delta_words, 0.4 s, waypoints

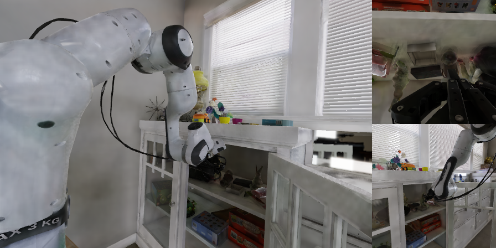R 189 246 824, 44 72 54, -75 -3 66, 0. Camera 373, 0 0 100, 100 -6 0

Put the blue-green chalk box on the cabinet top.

R right 36 down 48 away 4 ccw 1 open 52
